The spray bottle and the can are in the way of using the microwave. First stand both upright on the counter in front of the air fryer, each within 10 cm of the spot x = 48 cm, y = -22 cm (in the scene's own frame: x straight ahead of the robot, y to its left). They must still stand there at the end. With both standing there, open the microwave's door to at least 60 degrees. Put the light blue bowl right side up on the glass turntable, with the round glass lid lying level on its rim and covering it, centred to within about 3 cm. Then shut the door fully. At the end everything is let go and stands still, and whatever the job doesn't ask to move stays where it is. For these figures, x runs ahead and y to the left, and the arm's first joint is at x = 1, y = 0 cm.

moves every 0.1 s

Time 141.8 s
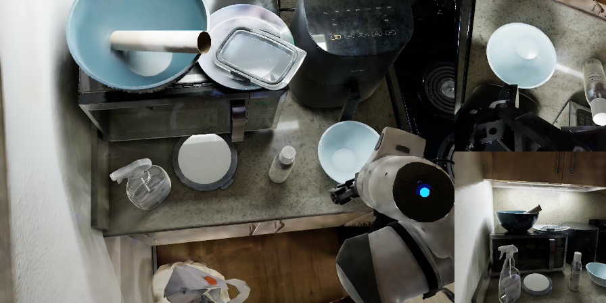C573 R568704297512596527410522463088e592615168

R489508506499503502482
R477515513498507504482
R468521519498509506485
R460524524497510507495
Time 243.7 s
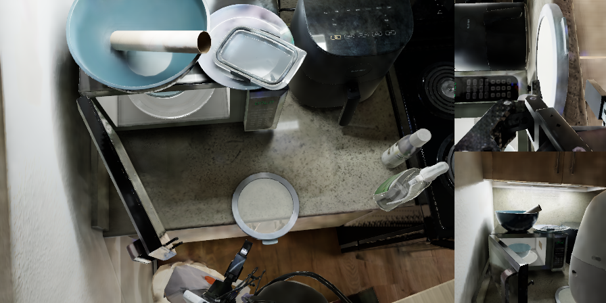C573 R515779272550508586497600492048e519661222

R492502504504499499500
R492501504503499500500
R493500503
R493500503
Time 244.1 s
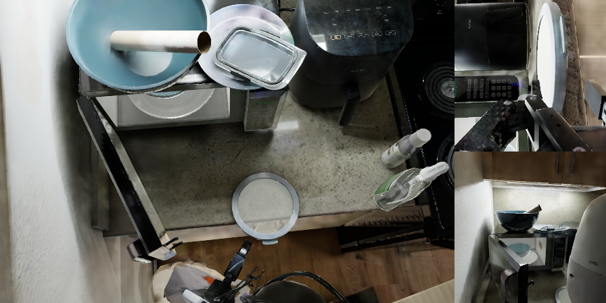C573 R514779273550507586497600494048e518662222

R494500503
R495500502
R496501502
R498501501
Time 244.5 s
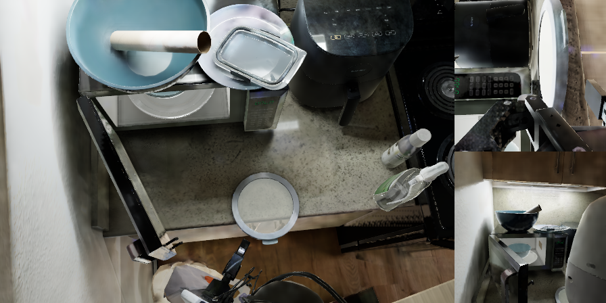C573 R513779273549506587497600495048e518663222

hold
hold
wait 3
R505499508
R509499516
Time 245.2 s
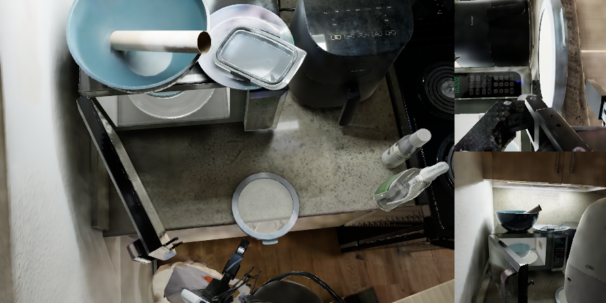C573 R513779273549505587497600496048e518664222

R513499523
R517501527
R514502519
R511504511496500501500
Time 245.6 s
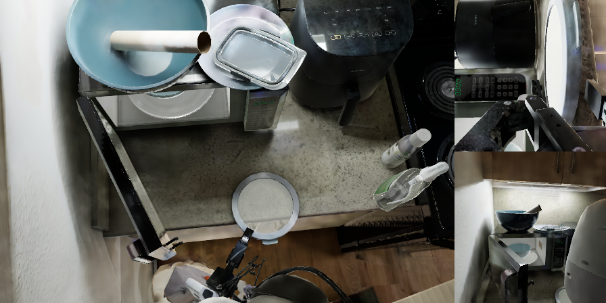C573 R516778281549502587498600499048e519664225

R507503503496500501460
R504503499496499501460
R503503498496499501460
R503502498496499501464
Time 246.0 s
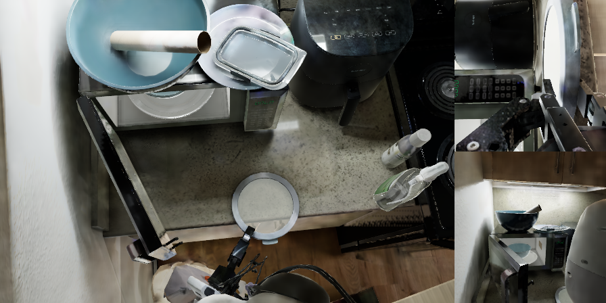C573 R517779281549503587498600497022e519664225

R503501499497500501473
R502497500498500501483
R502497500499501501485
R502497500499501501485
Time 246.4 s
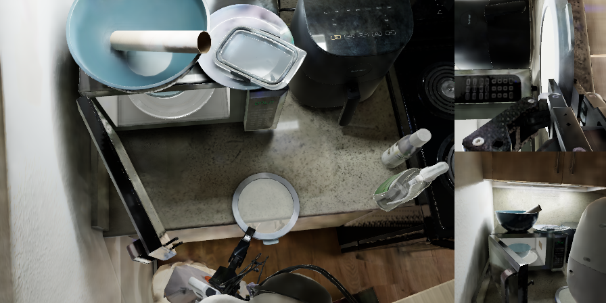C573 R517780281548505587498600496015e520662225

R501498500499501500485
R501499500
hold
hold
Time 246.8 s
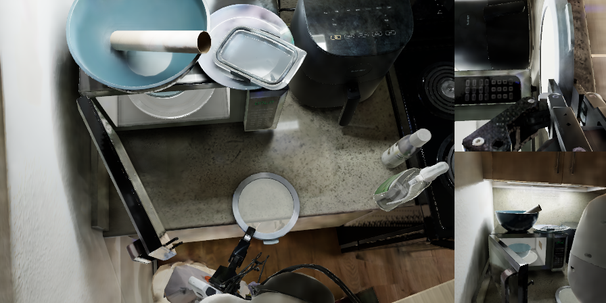C573 R517779281549506587497600495015e521661225

hold
R500484499503500498490
R499468499505499497490
R496447501506494497490
R492428503506490497490
R486421509505483497490
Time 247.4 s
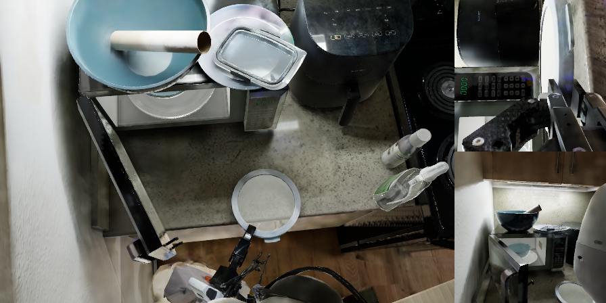C573 R516770282545503589498600497015e524654224

R483419513505479498490
R481427518505475498490
R481437521504473499490
R479450525503472499490
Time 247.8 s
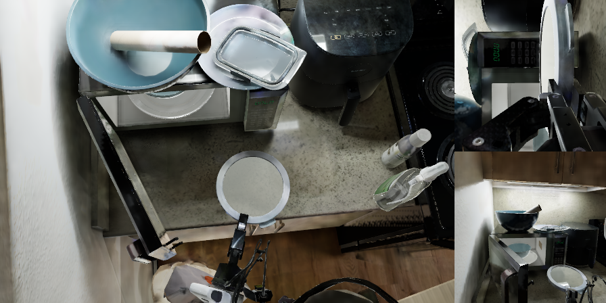C573 R510752288523499597500600501015e533639219

R477458529502472499490
R473465531502472499490
R470469533502472499490
R467473534502474500490
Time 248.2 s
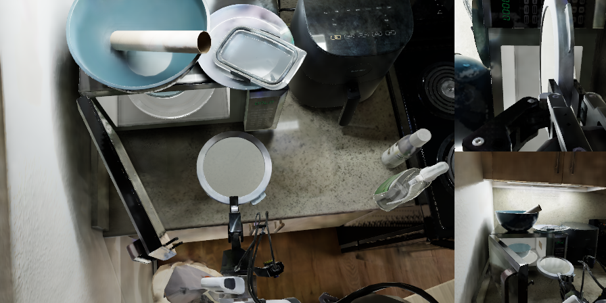C573 R503744298494499600500600501015e542631219

R465475535501475500490
R473480525501483501490
R472482526501487502490
R469485528502489502490
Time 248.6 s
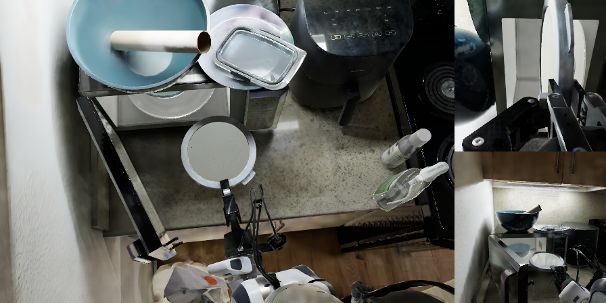C573 R498741306477500597502600501015e548628221

R466487528502490502490
R464489535502493503490
R462491541502495503490
R461495542502496502490
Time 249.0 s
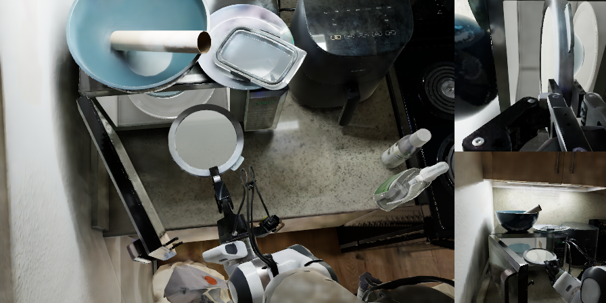C573 R491739314471499596500600501015e549629223

R460498546502497501490
R459501548502497501490
R463502544502498500490
R464502546
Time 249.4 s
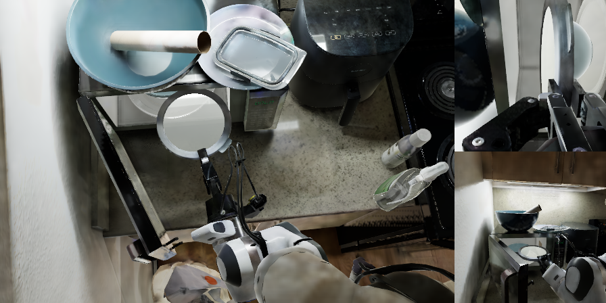C573 R485738325470500595499600500015e547632227

R465503548
R469502540503498500490e480523513
R470502543503499501490e479526514
R468502545
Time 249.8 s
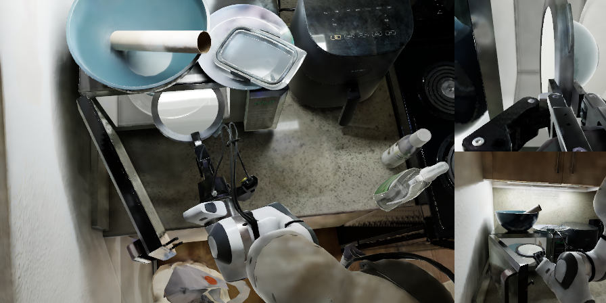C573 R481739335471500596500600500015e545636230

R470501536503498500490
R468501539503498500490
R467501542503498500490
R471501535503498500490
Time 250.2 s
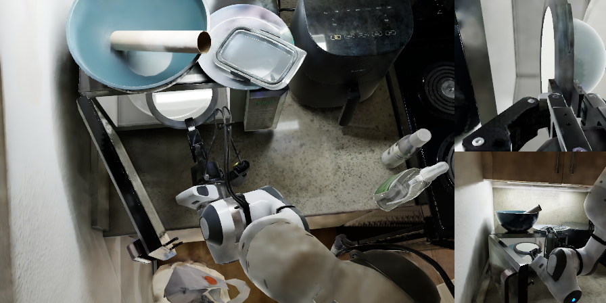C573 R476739346472500596499600500015e542641234

R471501538503498500490
R472502537503499500490e481529511
R472502536e481529510
R472503534503498500490
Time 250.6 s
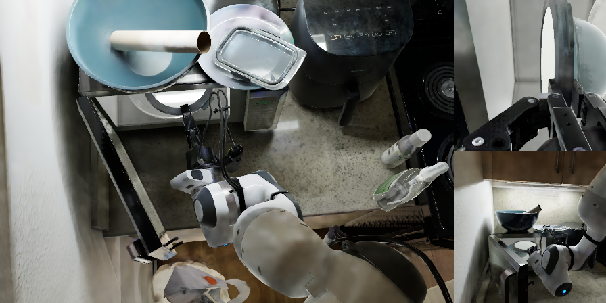C573 R474740354472500596499600500015e540645237

R473503528503498500490
R474504523503498500490
R475503520503498500490
R478502516503498500490
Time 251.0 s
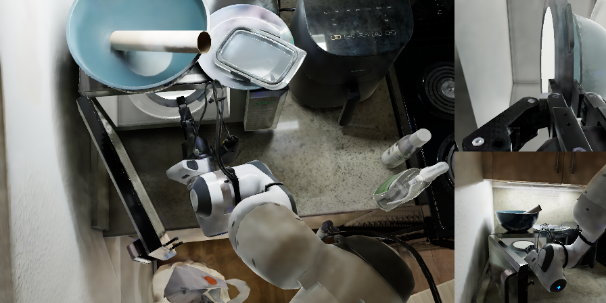C573 R471741360472500596499600500015e538650240

R480503514503499500490e484521501
R482505513e484520500
R482506512
R481506511
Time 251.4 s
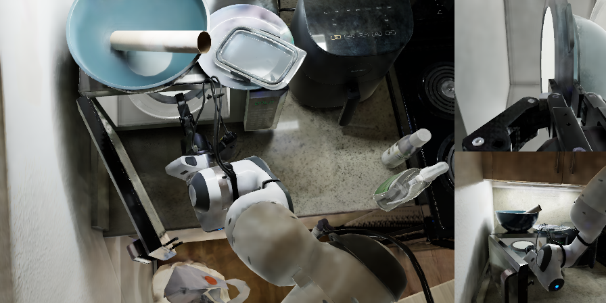C573 R470743363472500596500600500015e537653241

R482504509
R483502507
R484500505
R484499504
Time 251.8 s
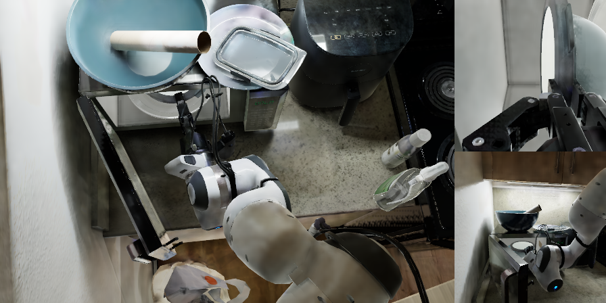C573 R470744364472500596500600500015e536655241

R485498504
R486499503
R490500502
R495500502
